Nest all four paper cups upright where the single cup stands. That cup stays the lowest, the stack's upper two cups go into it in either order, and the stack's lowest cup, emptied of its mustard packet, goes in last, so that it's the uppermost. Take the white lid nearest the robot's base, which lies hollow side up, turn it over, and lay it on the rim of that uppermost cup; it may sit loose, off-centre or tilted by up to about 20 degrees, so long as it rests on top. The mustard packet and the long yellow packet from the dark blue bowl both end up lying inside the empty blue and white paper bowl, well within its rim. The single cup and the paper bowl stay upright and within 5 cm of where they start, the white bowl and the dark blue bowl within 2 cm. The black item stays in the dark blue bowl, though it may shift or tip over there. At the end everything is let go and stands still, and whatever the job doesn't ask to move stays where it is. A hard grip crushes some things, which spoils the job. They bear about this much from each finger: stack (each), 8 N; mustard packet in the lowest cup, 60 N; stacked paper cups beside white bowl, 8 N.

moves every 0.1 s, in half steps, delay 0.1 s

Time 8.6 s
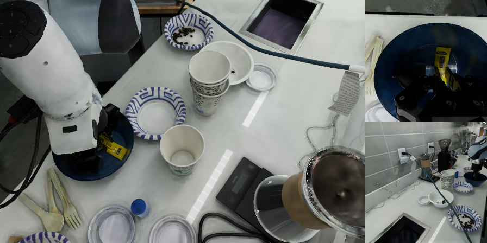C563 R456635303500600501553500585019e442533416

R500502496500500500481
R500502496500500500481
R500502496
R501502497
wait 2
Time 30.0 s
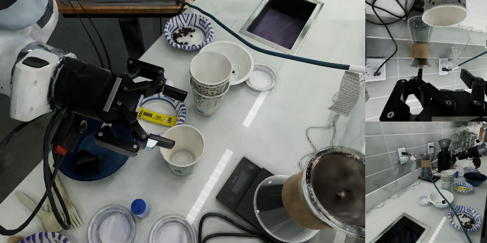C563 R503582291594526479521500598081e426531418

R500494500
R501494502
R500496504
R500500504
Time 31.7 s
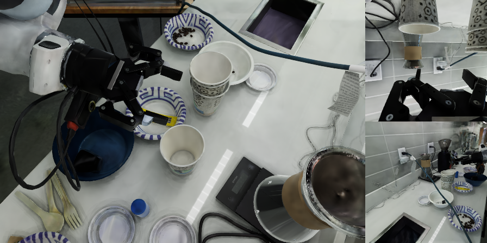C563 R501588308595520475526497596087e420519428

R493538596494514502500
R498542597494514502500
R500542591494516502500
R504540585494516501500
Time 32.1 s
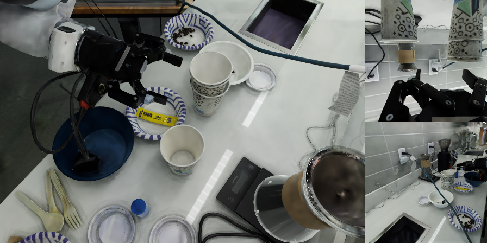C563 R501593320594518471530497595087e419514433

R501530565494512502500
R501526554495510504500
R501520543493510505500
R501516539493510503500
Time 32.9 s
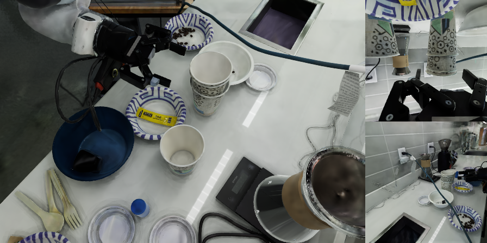C563 R502601333593516466535497594087e418509438

R502504519494508502500
R502504519494508502500
R501502517495506504500
R501500513493506505500
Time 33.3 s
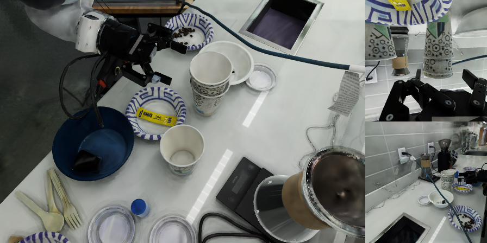C563 R503602336592515465536497593087e418509439

R501496506493506505500
R500494504493506503500
R499494503494504502500
R499494503494504502500
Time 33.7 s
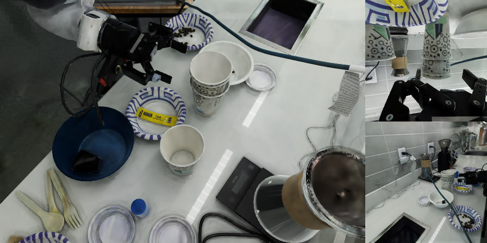C563 R503602336592515464537498593087e419508440

R499496503497504503500
R500500500
hold
hold
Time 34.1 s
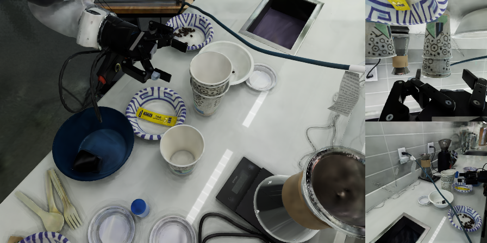C563 R503602337591516462538500592087e418507440

hold
hold
hold
R527504486
R546508476
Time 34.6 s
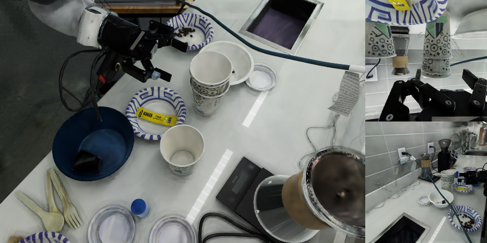C563 R503602336591516462539500592087e419507440

R550508474
R558512469
R554514464
R551514461
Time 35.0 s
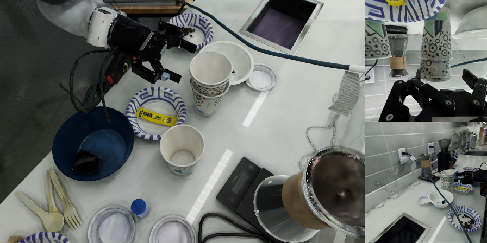C563 R510602335591517462538500592087e420508439

R543514462
R537514465
R532514469
R529514470e513526470
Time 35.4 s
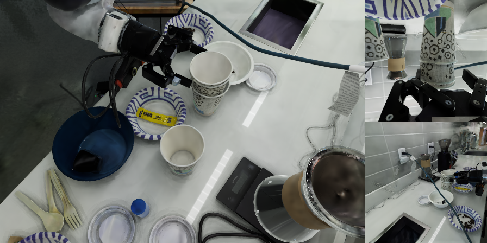C563 R515603333591517462538500592087e422511436

R529512472e516524471
R528514473
R526514474
R520516474
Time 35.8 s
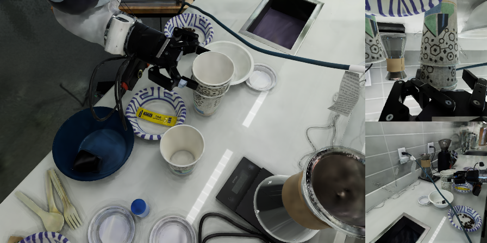C563 R518603332591516462538500592087e423512434

R514516477
R508516479
R507516480
R507516482
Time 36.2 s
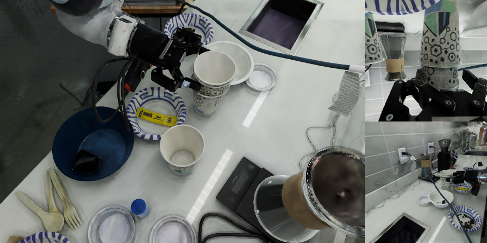C563 R518603331591516462538500592087e423513433

R508514483
R506510489
R504504494
hold
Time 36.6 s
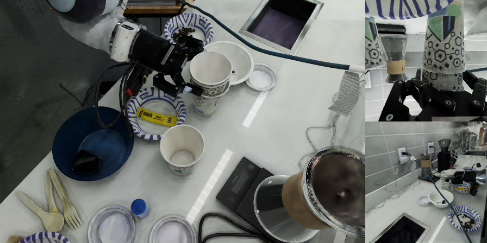C563 R520605329591516462538499592087e424514431

hold
R498496501
R499498503
R498498505
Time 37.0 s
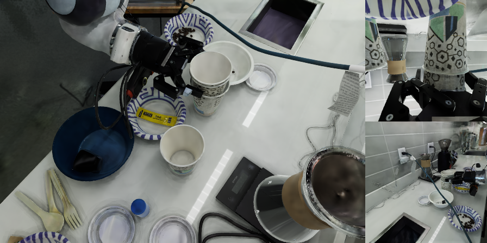C563 R519605328591516462539500592087e424515431

R500498504
R500498504
R500498504
R500498504
R500498504
R499498507
R499498509
R499498509500500500494
R501498508500500500494
R501498506500500500495
R501498506
R501498506
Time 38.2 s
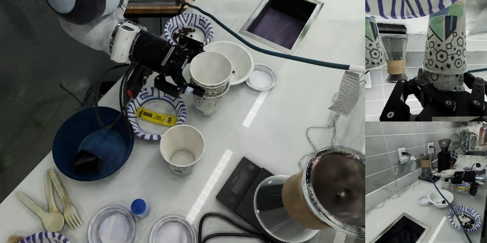C563 R520605329591516462538500592081e424514431

R501498506
R500498504
hold
hold
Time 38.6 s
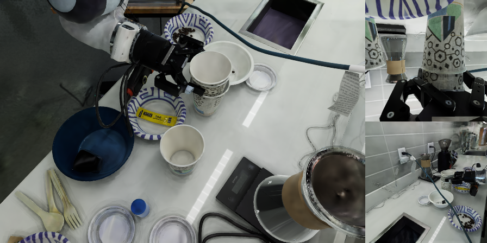C563 R520605329591516462538500592081e424514432

hold
R500486500
R499472498
R499462498
R497454499
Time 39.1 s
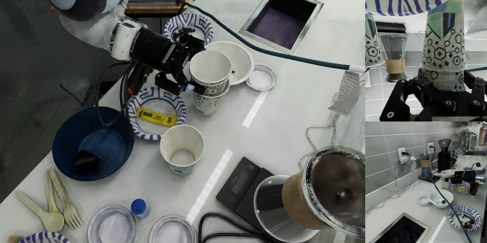C563 R520603329591516462538501592081e425513433

R494440502
R494426502
R493408503
R493396505e531444563
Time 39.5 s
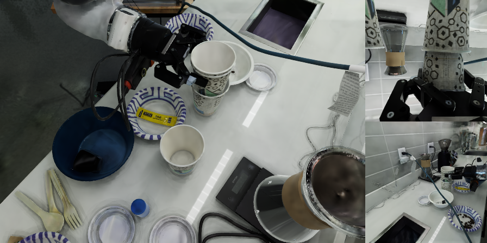C563 R520592328591515461539502592081e427507438

R494388507e536442569
R495386509506498498500
R496416510506498498500
R497452512506498498500
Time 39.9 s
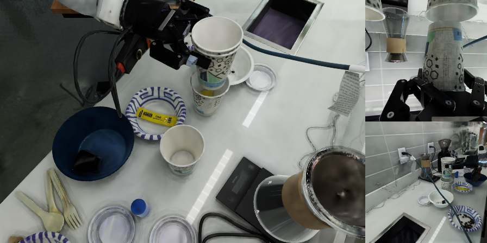C563 R520578328591516461539503592081e430502445

R497480512507498497500
R497496508507496495500
R497498503506496493500
R496496502506498493500
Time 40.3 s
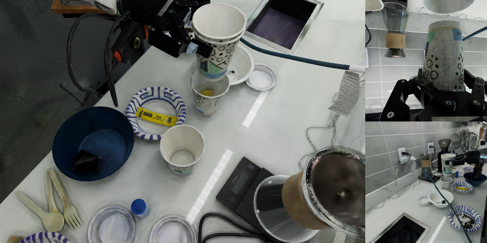C563 R520576329590517461539503592081e432499448

R496496500504498494500
R497496497
hold
hold
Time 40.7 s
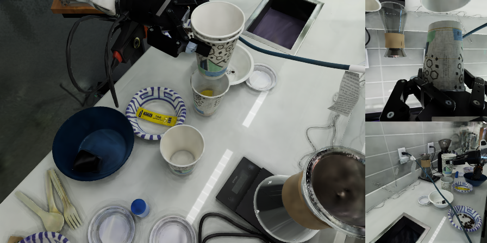C563 R519575329591515461539500592081e432499448

hold
hold
hold
hold
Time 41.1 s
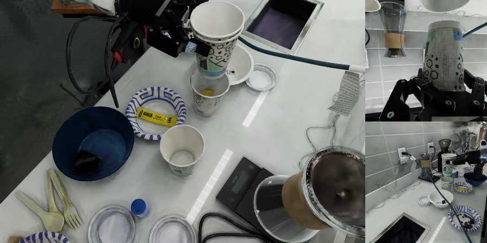C563 R519575330591516462539500592081e432500448

hold
R500498496
R500498496
hold
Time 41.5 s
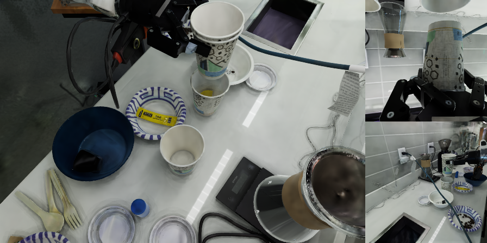C563 R519575329591515462538500592081e431500448

hold
hold
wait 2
R491502473502494504500
R479504446503488507500
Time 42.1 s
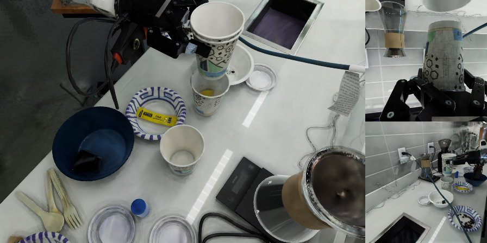C563 R519575329591516463537500593081e431501446

R472504425503486507500
R471506410503486507500
R475508404502484506500
R481510408504486505500
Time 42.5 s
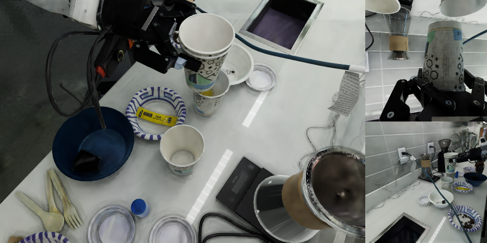C563 R513576319593523471530501595081e428506440

R483510403503486503500
R483510403503488501500
R484510407501490502500
R491506428500494500500
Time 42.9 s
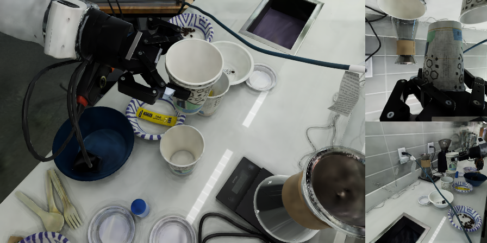C563 R508579306594527478523500597081e426516430

R495506437
R499504446
R499502451
R499500457
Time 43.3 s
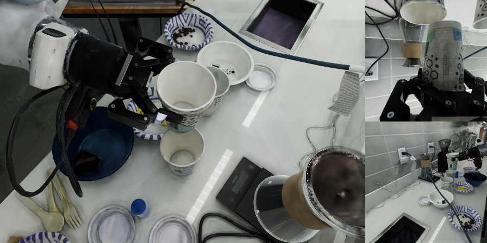C563 R506581299594527479522500597081e426522424

R500498463
R499496468
R501496471
R502496473
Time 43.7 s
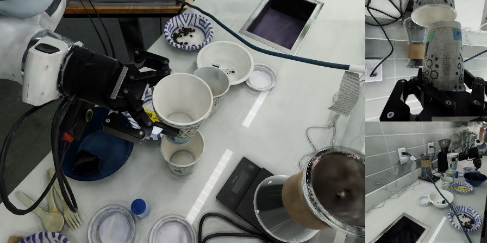C563 R505582295594527479522500597081e426526421

R502496473
R501496478
R504494483
R505494487
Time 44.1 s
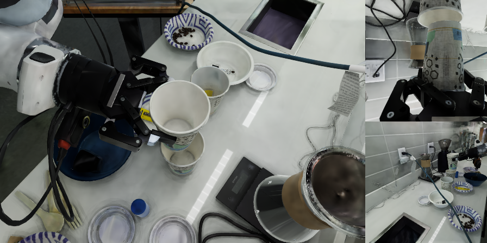C563 R504582293594527479522500597081e426529420

R507492491
R508492492
R507492495
R507492495
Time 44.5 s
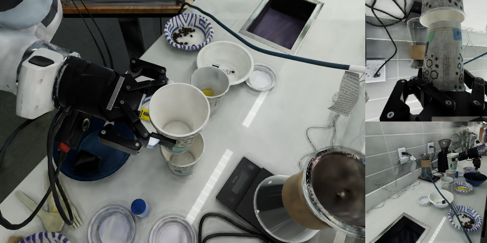C563 R504582292594527479522500598081e426530419

R505492496
R503494497
hold
hold
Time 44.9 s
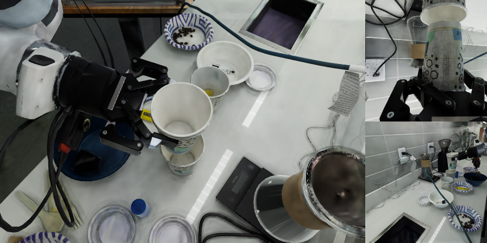C563 R505581292594527479522500598081e427530419

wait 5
R510522498
R519544494
R517566495
R512580493
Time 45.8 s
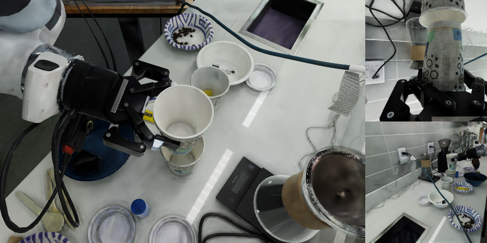C563 R506586292594526480521498598081e427532418

R505580491
R500576489494502501500
R497564488492504501500
R497554488492504501500
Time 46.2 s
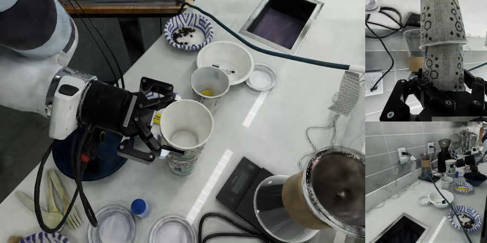C563 R507599293595526482520496598081e427538415

R497548488492504501500
R495546489492504501500
R497534488493504503500
R499520487493504503500
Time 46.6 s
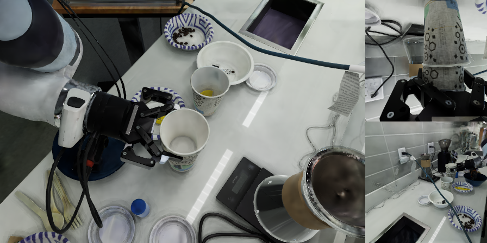C563 R506604293595526482520496598081e427541414

R502508488493504503500
R502502488493504503500
R502502488493504503506
R500504489493504503506
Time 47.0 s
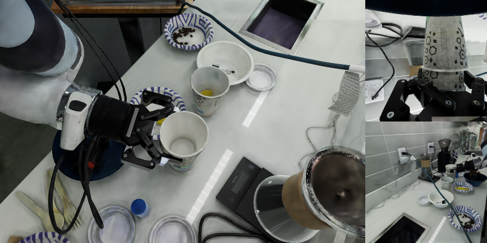C563 R506605293595526482520497598082e427542414

R501504491494504502505
R500502496
hold
hold
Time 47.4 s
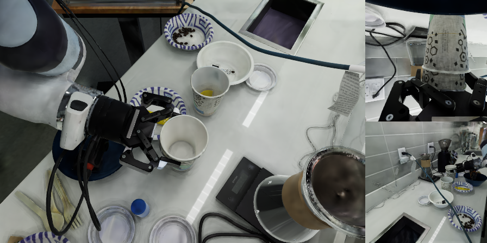C563 R506605291594526479521500598087e427542414

hold
R500502504
R500502504
R500502504
R495504504504500516500
R493508505506500530500
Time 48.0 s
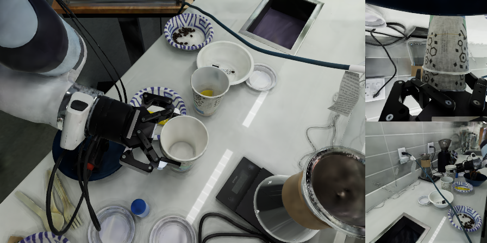C563 R506606291594527479522500598087e428541414

R490508507510500544500
R489508509514500553500
R485512511516500558500
R483516512516500558500
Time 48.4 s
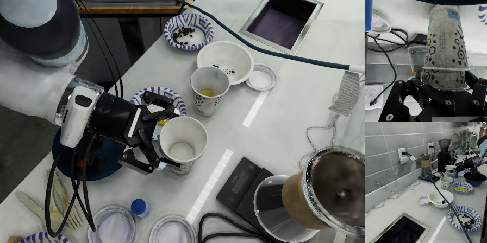C563 R505607291587545481521501598087e433537415

R478522509516502552500
R477528508515502546500
R476534506511504532500
R476538504509504520500
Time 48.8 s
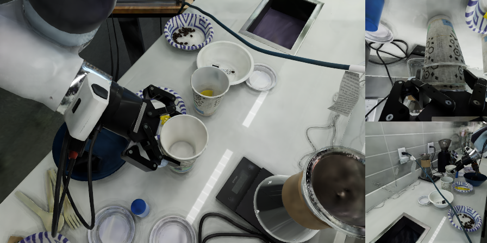C563 R504608292575564483520502598087e438533417

R474542505508502514500
R470548506507502510500
R468550507507502510500
R465554509507502510500
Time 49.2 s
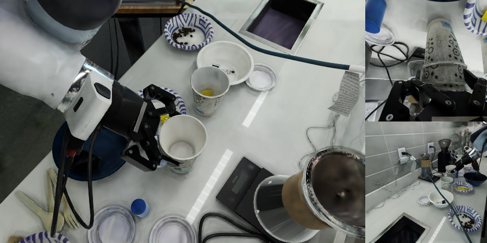C563 R503608292575564483521501598088e439532417

R461558510507502510500
R456562510505502511500
R455564511505500511500
R457564512505500511500
R457564512505500511500
R458564514505500511500
R460564513505500511500
R460564513505500511500
R460564513505500511500
R460564513505500511500
R460564513505500511500
R460564513505500511500
R460564513505500511500
R460564513505500511500
R460564513505500511500
R460564513505500511500
R500500500500500500500
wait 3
R494500502505500511500
R491500504507500521500
R485500506509502531500
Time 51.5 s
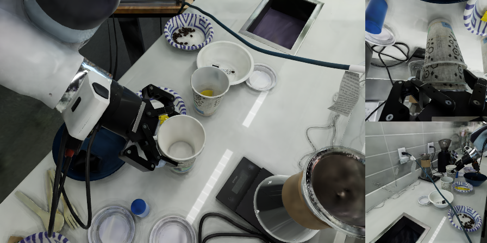C563 R503608292573566483521502598088e440532417

R484500509512502538500
R481502510515502539500
R477502512514502538500
R477510512514502527500
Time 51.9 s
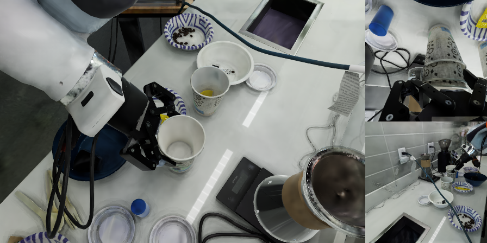C563 R501609292561578485521503598087e443531418

R477516512512502517500
R475522513509502511500
R472526512508502509500
R472530512508502509500
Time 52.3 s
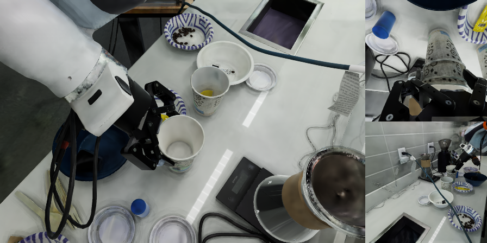C563 R501609292558580485521503598087e445531418

R469534515508502509500
R465538515508502509500
R461542516508502509500
R461544516508502509500
R462544518510500509500
R464544517510500509500
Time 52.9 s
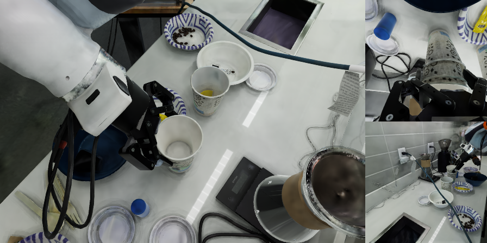C563 R500609292557580485521503598088e445530418

R466544517508500509500
R466544517508500508500
R468544516508500508500
R468544516508500508500
R468544516508500508500
R468544516508500508500
R468544516508500508500
R468544516508500508500
R468544516508500508500
R468544516508500508500
R468544516508500508500
R500500500500500500500
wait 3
R499498503505504507500
R498494505510508513500
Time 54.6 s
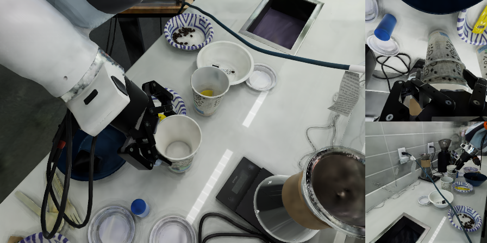C563 R500609292557580485521503598087e445530418

R496496506512512517500
R494494507513514521500
R493494509512514523500
R491494510513516525500
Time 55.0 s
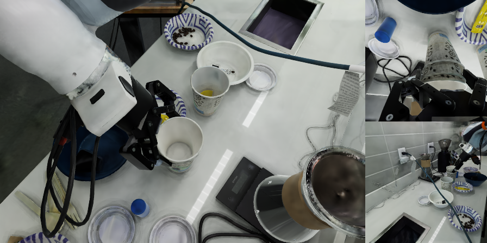C563 R500609292550585485527502596087e448530419

R488496512514518527500
R488496512514520527500
R487496514516520528500
R487496514516522528500
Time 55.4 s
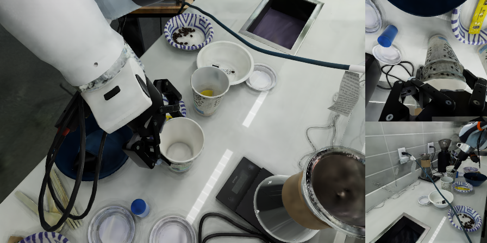C563 R500609293541590484533501594087e451530419

R485494515516522528500
R486496513515522526500
R485498511515524526500
R484498509517524525500
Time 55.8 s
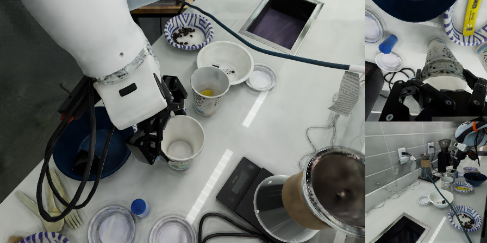C563 R499608295528595487542500591087e456530420

R485502506515524526500
R486504504515524526500
R486506502515524526500
R487506501514524529500
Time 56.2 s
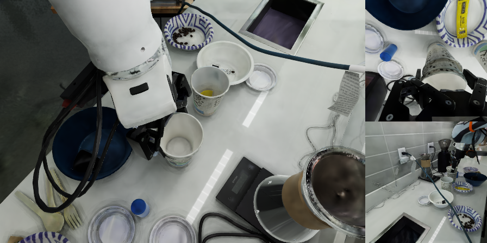C563 R498608296519598491549499587087e458532419

R488506498511520521500
R491504495507514517500
R490504496505510511500
R488502497505510511500
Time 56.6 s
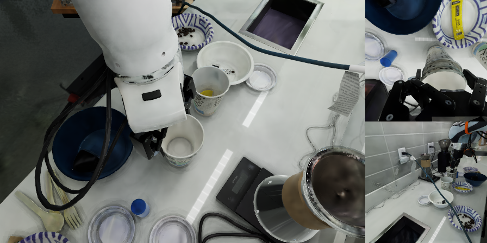C563 R498609296514599493553499585087e460537418

R487500499504508509500
R487500501504508509500
R491498499501506508500
R497498499500504504500
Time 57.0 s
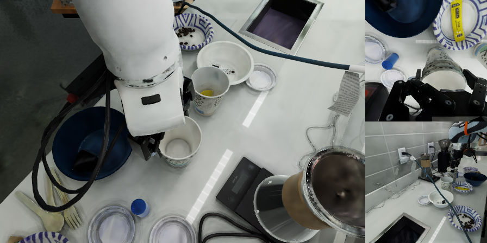C563 R496609296510599494556499583087e461539417

hold
hold
hold
hold
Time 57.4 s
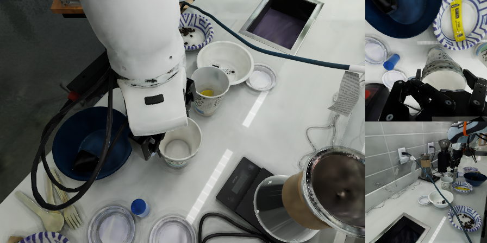C563 R496609296509599494557500582087e461540417

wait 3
R493500505503500503500
R489502509504500505500
R485502511505500507500
R484502509506500508500
R485502511506500508500
